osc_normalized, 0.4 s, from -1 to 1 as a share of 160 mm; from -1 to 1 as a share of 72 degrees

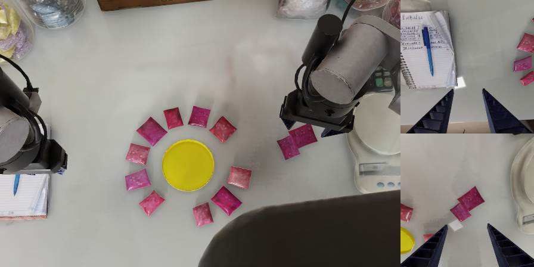R 355 -204 89, 0 0 -100, -36 -93 0, 67. L 330 312 122, 0 0 -100, -11 -99 0, 51. Camera 132 44 919, 28 -4 -96, -13 -99 0

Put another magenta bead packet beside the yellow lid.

[0.035, -0.051, -0.172, -0.002, -0.003, -0.443, -0.15, 0.000, 0.000, 0.000, 0.000, 0.000, 0.000, 0.02]
